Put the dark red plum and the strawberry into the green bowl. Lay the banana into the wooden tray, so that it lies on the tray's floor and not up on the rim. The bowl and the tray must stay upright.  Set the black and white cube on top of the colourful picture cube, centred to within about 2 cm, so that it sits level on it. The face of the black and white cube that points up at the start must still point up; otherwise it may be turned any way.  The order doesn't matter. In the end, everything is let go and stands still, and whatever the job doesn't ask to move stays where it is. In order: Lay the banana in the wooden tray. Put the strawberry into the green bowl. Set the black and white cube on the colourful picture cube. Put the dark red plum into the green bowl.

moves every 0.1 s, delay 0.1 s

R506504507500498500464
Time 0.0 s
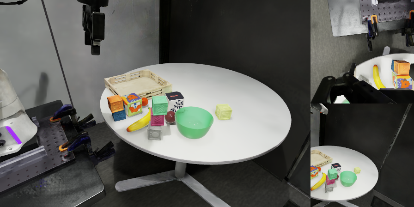C532 R454538377482598495455497589088e351448353

R512508513499495501464
R523515525499491501467
R533521535498487501478
R544526545497485502489
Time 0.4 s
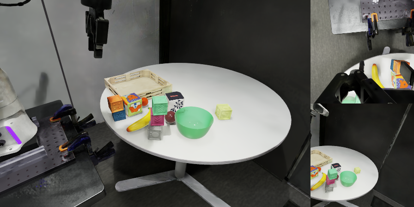C532 R456540380483598493451497587059e356447354

R551529552497483503500
R556532556497483504500
R559534558497483504500
R559539557498483505500
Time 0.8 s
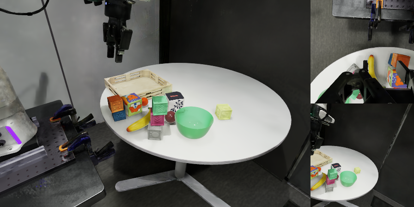C532 R468549393484598487438500578053e372443362

R558543556498483504500
R553551551498482504500
R549557547498482504500
R541565540498483504500
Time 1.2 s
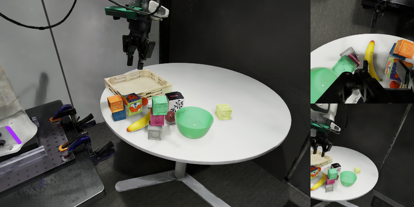C532 R481562408484597481425501566053e393445376

R536570534498483504500
R529572525498483503500
R523572518498482503500
R518564510498482502500
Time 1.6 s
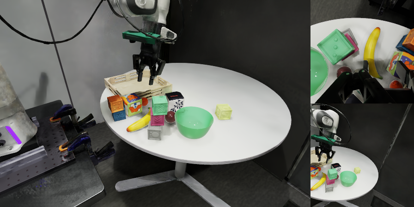C532 R488580417484596476416500555053e409451388

R514556505497482502500
R512544503497485501500
R511535503498487500500
R511520503499491499500
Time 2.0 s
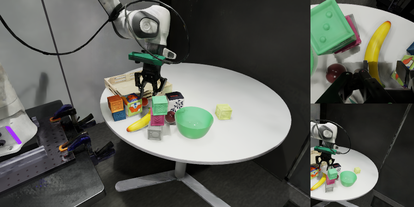C532 R490601418485595471408498540053e419460396

R510509503500494499500
R510500503500496499500
R509497503500497499500
R509496503500497499500
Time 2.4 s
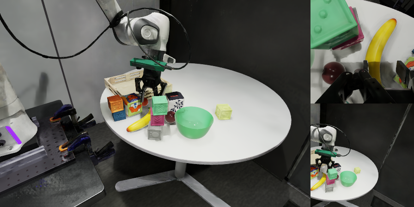C532 R491605418486594470407497536053e422462398

R507497502
R505498501
R503499500
hold
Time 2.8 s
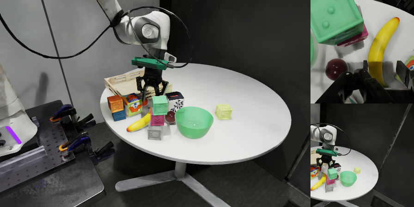C532 R493604419487595470406498534053e422462398

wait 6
R500511499
R500522499
R498536495500502500500
R498547493
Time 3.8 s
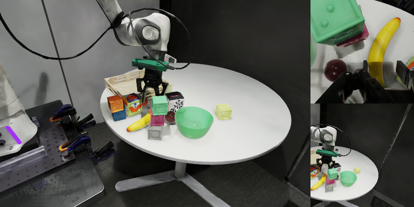C532 R492607419487594470406498534053e423464399

R498548491500503499500
R498544491500503498500
R499533493500504498500
R501522495500504497500
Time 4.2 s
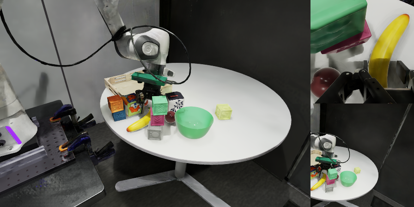C532 R491620416485594469406496534053e428470401

R503511498500503497500
R504504499501503497500
R504501500500503497500
R503500500500503497500
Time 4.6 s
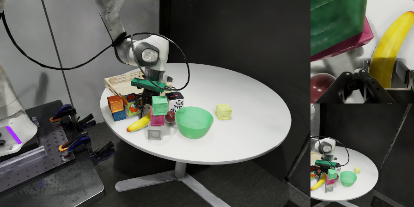C532 R490625415485594470406497535053e431472402

R503500500500502497500
R502500500500502497500
hold
hold
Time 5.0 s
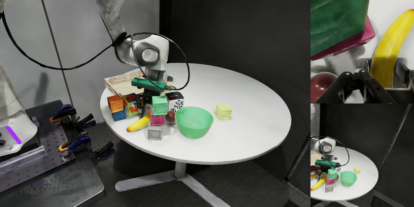C532 R491624415486594470407498536053e431472402

R499500498
R498500498
R498500498
R498500498
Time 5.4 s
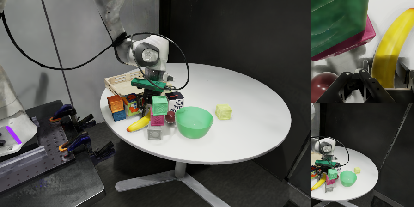C532 R492625415487595470407499537053e431472402

R498499499
hold
hold
hold
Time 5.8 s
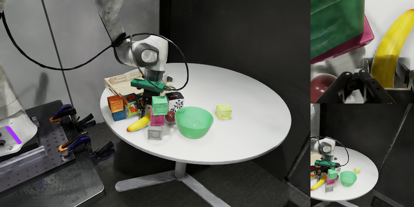C532 R491625415487595470407499537053e430472402

hold
hold
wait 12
R500500500500500500460
R500500500500500500460
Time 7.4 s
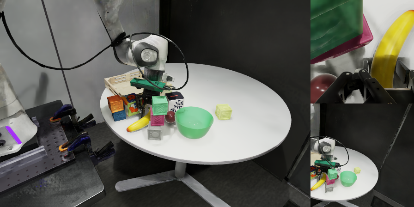C532 R491624415487595470407499537053e430472402

R500500500500500500460
R500500500500500500461
R500500500500500501463
R500500500500500500463
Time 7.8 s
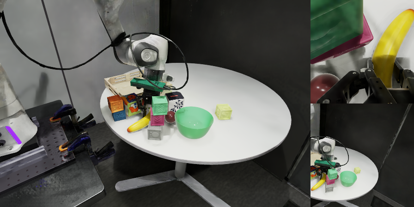C532 R491624415487595470407499537037e430472402

R500500500500500500463
R500499500
R500493504
R501486507
R502470513
R501457519
R502439526
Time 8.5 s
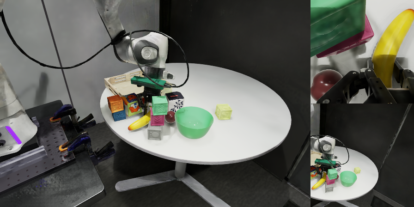C532 R492621416489595470407500536037e428470401

R504426533
R503425545500504502490
R500430555500506502490
R492452569501511503490
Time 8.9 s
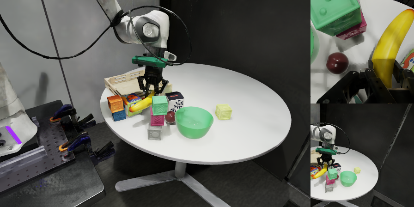C532 R494601425489595470407501537037e421463400

R486472579501514503490
R481497585501517503490
R478515587500518503490
R478528587500519504490
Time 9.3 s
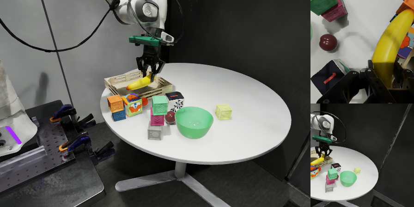C532 R489590445487595473412502548037e418462403

R479535587499519504490
R480536585500520505490
R482535583500520504490
R484531575500519504490
